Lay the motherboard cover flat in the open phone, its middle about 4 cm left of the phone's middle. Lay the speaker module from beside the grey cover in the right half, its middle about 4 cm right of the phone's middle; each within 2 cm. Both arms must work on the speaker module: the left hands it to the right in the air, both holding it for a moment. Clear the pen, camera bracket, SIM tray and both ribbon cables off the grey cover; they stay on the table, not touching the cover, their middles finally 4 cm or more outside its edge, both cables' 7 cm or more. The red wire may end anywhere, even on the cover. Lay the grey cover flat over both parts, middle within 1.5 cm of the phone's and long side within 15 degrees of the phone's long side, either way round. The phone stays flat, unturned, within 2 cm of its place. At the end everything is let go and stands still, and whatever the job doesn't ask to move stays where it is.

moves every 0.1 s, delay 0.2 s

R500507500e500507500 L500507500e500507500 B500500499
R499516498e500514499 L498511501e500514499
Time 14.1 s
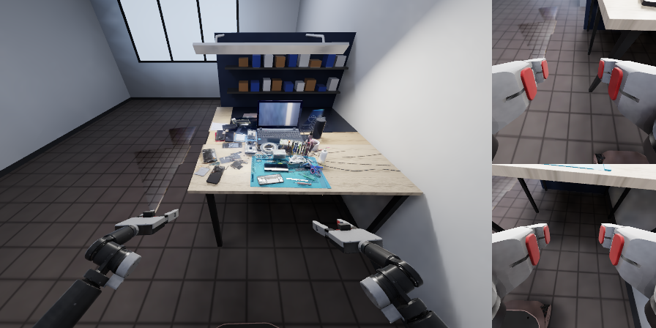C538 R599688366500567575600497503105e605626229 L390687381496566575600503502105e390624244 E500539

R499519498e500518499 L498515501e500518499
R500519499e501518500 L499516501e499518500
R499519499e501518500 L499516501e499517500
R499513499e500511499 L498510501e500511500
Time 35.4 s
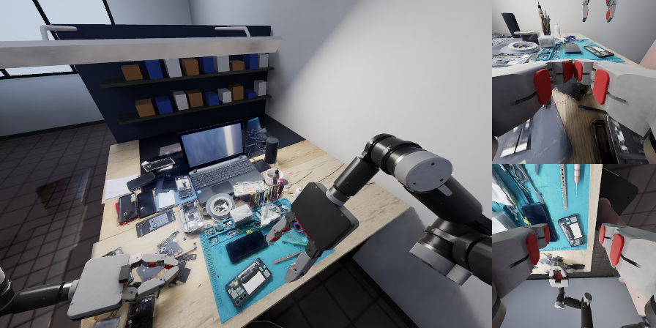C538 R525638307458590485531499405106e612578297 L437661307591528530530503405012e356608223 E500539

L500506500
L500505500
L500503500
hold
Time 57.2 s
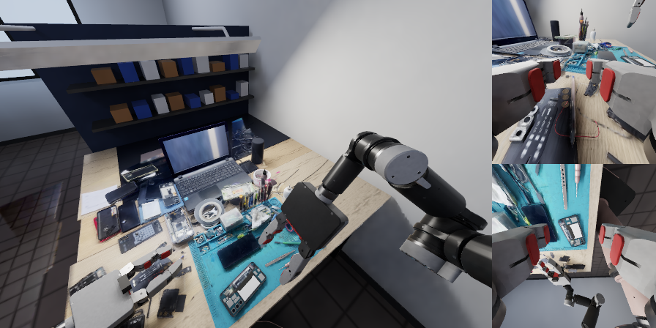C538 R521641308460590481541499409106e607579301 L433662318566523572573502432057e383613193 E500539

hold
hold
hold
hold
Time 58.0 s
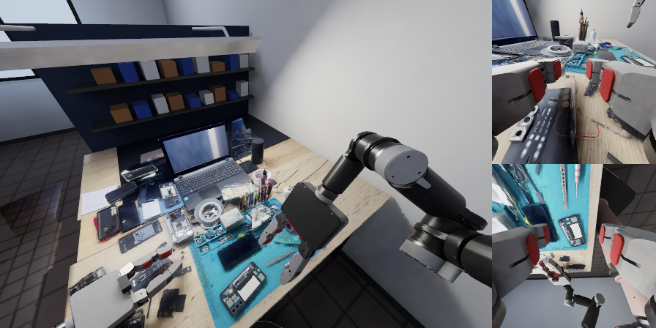C538 R521641308460590481541499409106e607579301 L433662318566523572573502432056e383613193 E500539

hold
hold
hold
hold
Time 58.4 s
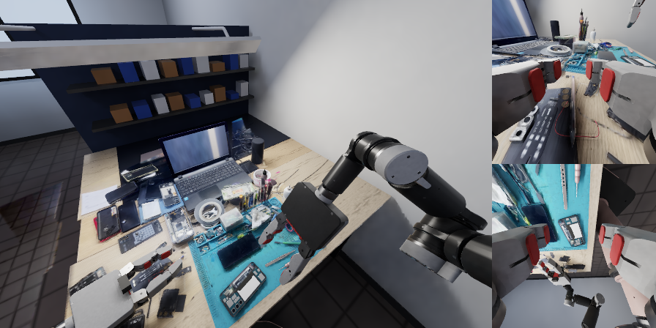C538 R521641308460590481541499409106e607579301 L433662318566523572573502432055e383613193 E500539

hold
hold
hold
hold
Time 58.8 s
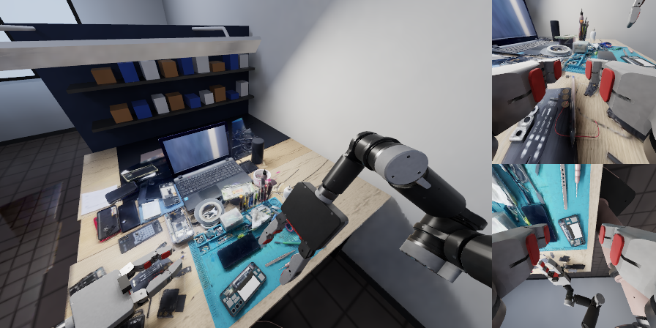C538 R521641308460590481541499409106e607579301 L433662318566523572573502432055e383613193 E500539

hold
hold
hold
hold
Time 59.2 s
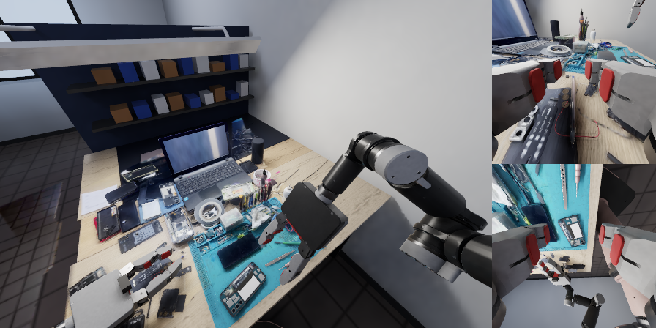C538 R521641308460590481541499409106e607579301 L433662318566523572573502432055e383613193 E500539

L500503500500501500466
L501506500500501500467
L500508500
L501507500
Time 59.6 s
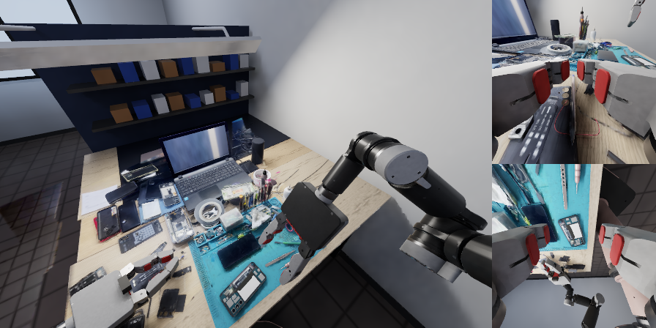C538 R521641308460590481541499409106e607579301 L433663318566524571573502432021e383613194 E500539

L500507501
L500507501
L500505500
L500504500
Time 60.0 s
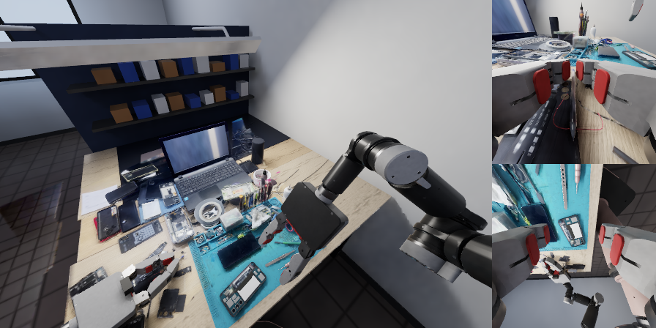C538 R521641308460590481541499409106e607579301 L433667318566524571573503432020e383614195 E500539

L500504500
L501503500
L500502500
L500502500
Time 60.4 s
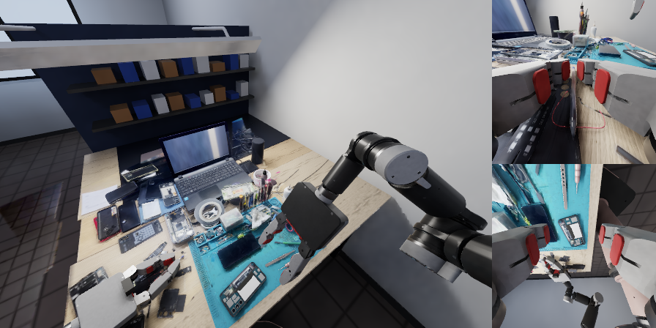C538 R521641308460590481541499409106e607579301 L433668318566524571573502432021e383615196 E500539

hold
hold
hold
hold
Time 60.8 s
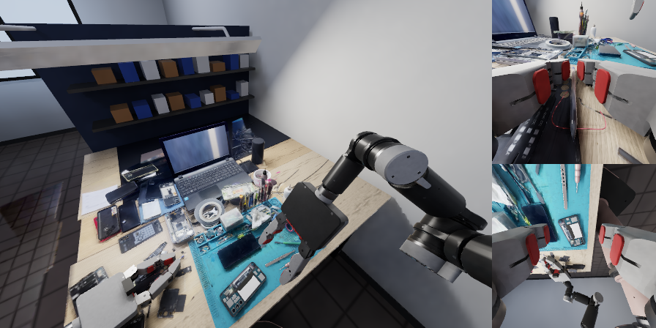C538 R521641308460590481541499409106e607579301 L433668318566523571573503432022e383615196 E500539

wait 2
L500500500500500500494
L500500500500500500494
L500500500500500500496
L500500500500500500495
L500500500500500500506
L500499501500500500505
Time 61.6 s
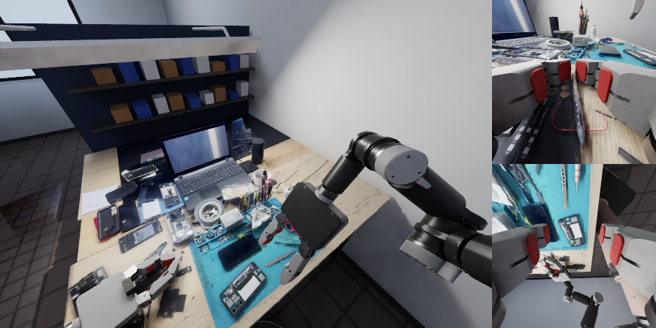C538 R521641308460590481541499409106e607579301 L433668318566523571573503432006e383615196 E500539

hold
hold
L500500500500500500505
hold
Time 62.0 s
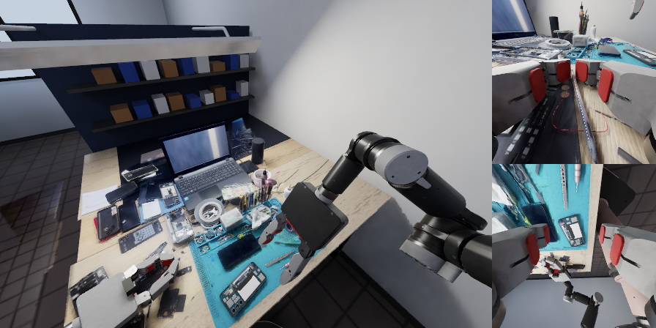C538 R521641308460590481541499409106e607579301 L433668318566523571573502432008e383615196 E500539

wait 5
L500499500
L500497500
L500493500
L500490500
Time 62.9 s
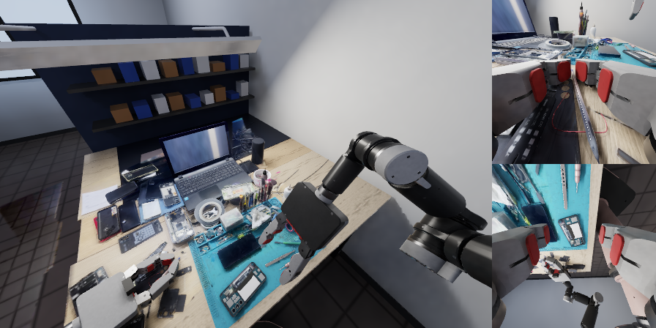C538 R521641308460590481541499409106e607579301 L433668318566523571573503431008e383615196 E500539

L500488500
L500486500
L500488500
L500491499
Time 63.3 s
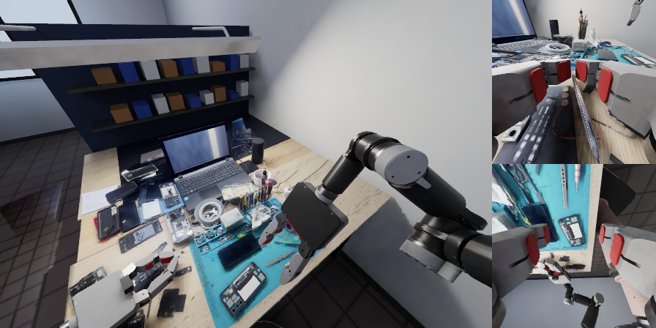C538 R521641308460590481541499409106e607579301 L434663318566523571573502431008e383614195 E500539

L500495499
L501499500
hold
hold
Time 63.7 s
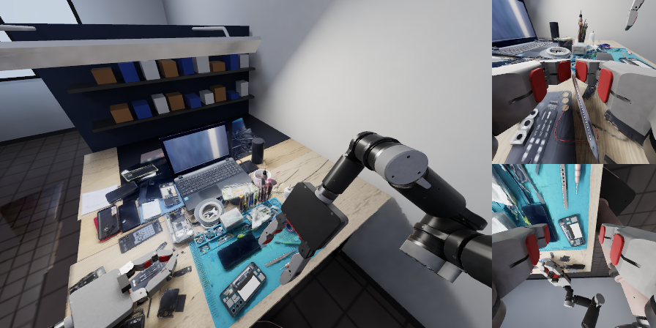C538 R521641308460590481541499409106e607579301 L434660318566523571573502431008e382612193 E500539

hold
L502500497500501500500
L505500493500502500500
L512500484500504500500
L518500477500507500500
L524500467500510500500
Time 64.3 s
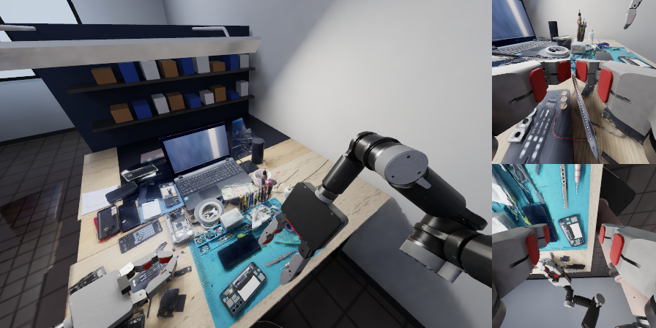C538 R521641308460590481541499409106e607579301 L435660316568524570571503430008e382612192 E500539

L529500460500512500500
L533500456500513500500
L534500454500514500500
L531500457500513500500
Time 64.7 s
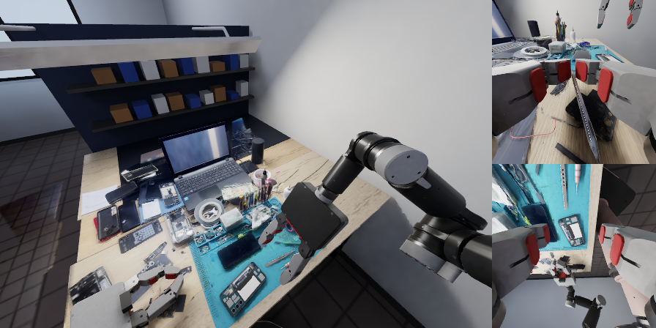C538 R521641308460590481541499409106e607579301 L446660301578523558560503420008e381610190 E500539

L528501461500512500500e504500498
L522502471500509500500e505503500
L515503480500507500500
L511506486500504500500
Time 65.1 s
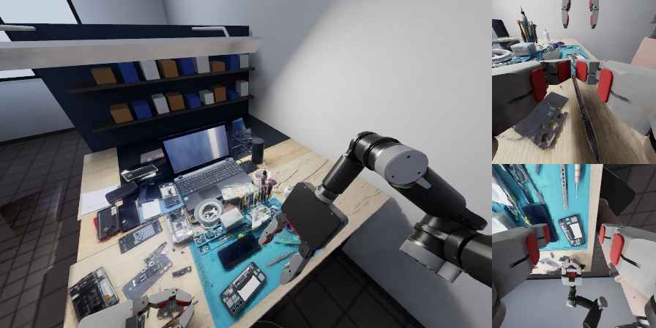C538 R521641308460590481541499409106e607579301 L460660283588524542543503410008e380608188 E500539

L508510490
L506511492
L505511493
L503509496
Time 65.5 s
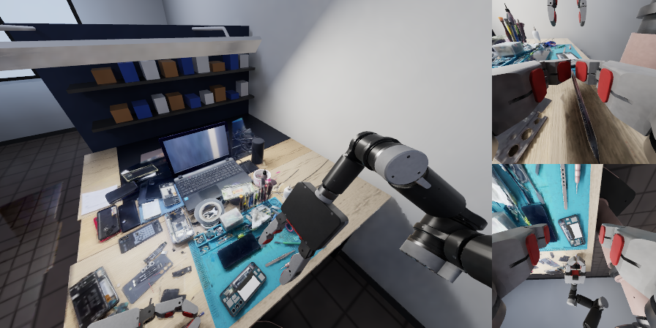C538 R521641308460590481541499409106e607579301 L465663277590523538538504408008e382609188 E500539

L501507499
L500503500500500500511
L500500500500500500511
L500500500500500500514
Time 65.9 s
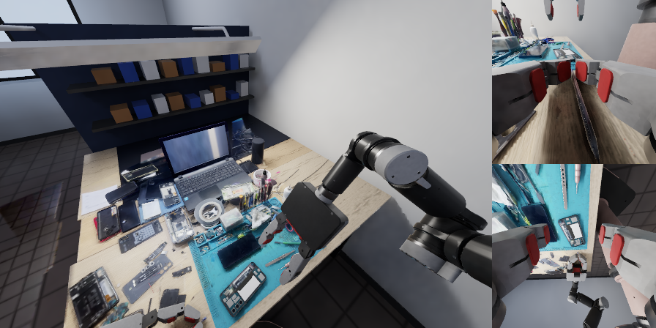C538 R521641308460590481541499409106e607579301 L466667276589524538538503408012e383610188 E500539

L500500500500500500515
L500495500500500500511
L500491500500500500511
L493486503500500500525
